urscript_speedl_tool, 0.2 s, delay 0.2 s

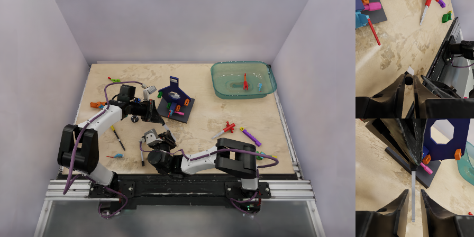R -52 831 385, -12 13 98, 83 -53 17, 20. L -74 816 442, 87 47 13, 47 -75 -46, 13. Camera 954, 0 87 48, 100 0 0

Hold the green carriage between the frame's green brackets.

speedl(in_tool([-0.020, 0.042, -0.073, -0.05, -0.11, 0.13]), a=5) # right
rq_move(195) # right
speedl(in_tool([0.000, 0.000, 0.000, 0.00, 0.00, 0.00]), a=5) # left
rq_move(255) # left
